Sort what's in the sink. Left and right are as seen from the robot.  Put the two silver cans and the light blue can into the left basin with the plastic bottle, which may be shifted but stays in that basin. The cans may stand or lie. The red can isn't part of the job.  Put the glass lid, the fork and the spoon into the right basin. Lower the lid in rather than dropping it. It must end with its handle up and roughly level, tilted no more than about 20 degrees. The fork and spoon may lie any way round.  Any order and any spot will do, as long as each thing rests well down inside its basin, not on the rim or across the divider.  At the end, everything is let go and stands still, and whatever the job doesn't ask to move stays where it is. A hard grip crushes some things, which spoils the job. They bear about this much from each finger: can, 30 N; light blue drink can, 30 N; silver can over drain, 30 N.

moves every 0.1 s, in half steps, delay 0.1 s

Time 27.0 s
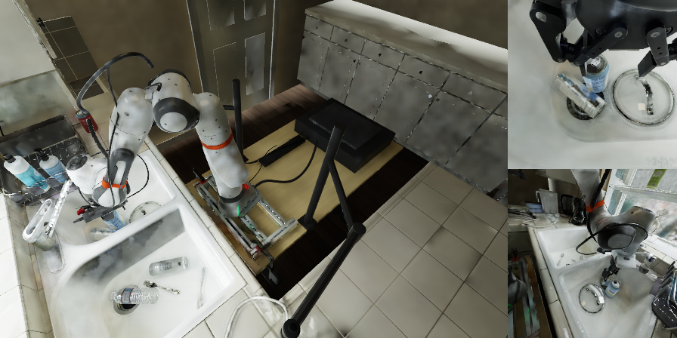C551 R342745381489599506418494443083e439610396

R442518518528512498500
R462520518520508496500
R480518516514504496500
R490512514512504494500
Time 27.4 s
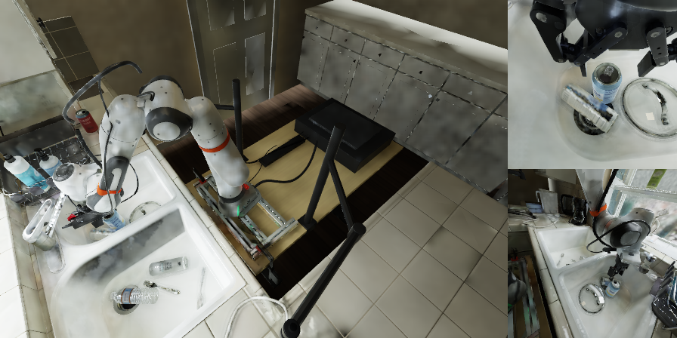C551 R335747382488598514415497447082e435613393

R494508512510502494500
R496506510508502496500
R496506508508502496500
R498506506
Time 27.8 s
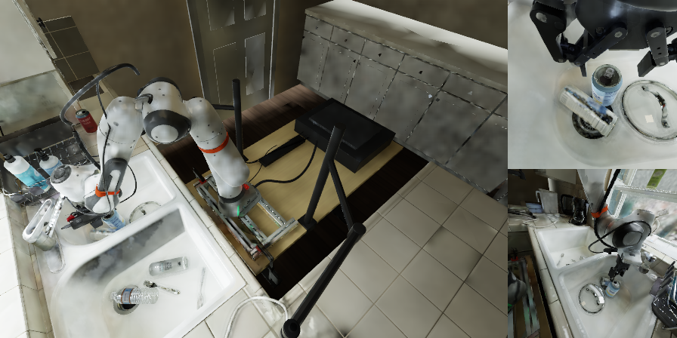C551 R335747383490598517415500447082e433614391

R498504502
hold
hold
hold
